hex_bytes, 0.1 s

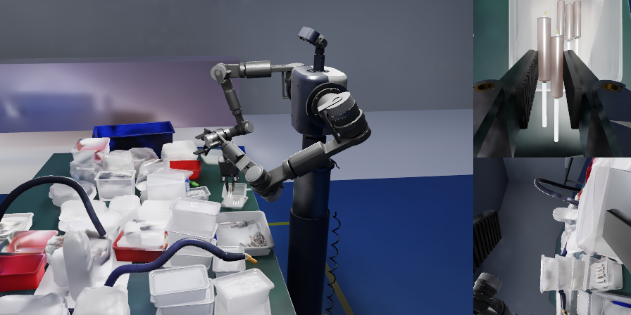R -195 676 2013, -60 -1 -80, -15 98 10, 74. L -29 847 1906, 4 91 42, 100 -1 -6, 19. Camera 962, 0 34 94, 100 0 0

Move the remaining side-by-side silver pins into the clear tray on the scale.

80080080080080080000689B7F385E800800800FFF
